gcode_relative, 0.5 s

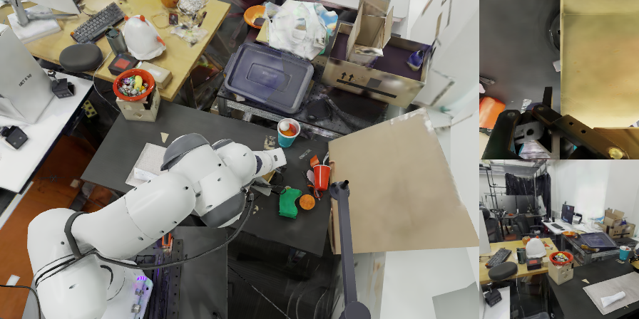R 491 -490 55, 45 -30 -84, 54 84 0, 85. Camera -101 -346 1213, 46 -1 -89, -2 -100 0

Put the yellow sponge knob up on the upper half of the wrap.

G91 G1 X-0.3 Y0.0 Z0.0 A0.2 B0.0 C0.0 S45.6
